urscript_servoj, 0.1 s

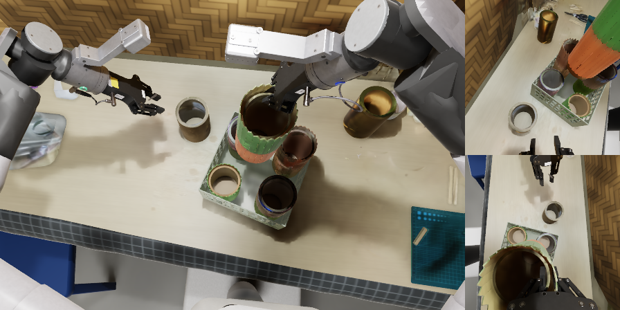R joints 111 25 -82 -79 34 61 79, 445 21 465, 11 40 -91, 99 -7 9, 10. L joints -106 63 108 -77 -51 30 -75, 478 265 312, 8 -59 -80, -93 -34 16, 30. Camera 173 61 1010, 27 3 -96, 10 -100 0
servoj([1.9443, 0.4424, -1.4397, -1.3802, 0.5869, 1.0679, 1.3828]) # right
rq_move(218) # right
servoj([-1.8500, 1.0986, 1.8809, -1.3434, -0.8968, 0.5190, -1.3060]) # left
rq_move(146) # left

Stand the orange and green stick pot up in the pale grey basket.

servoj([2.0002, 0.4225, -1.5181, -1.3350, 0.6540, 1.0875, 1.3900]) # right
rq_move(255) # right
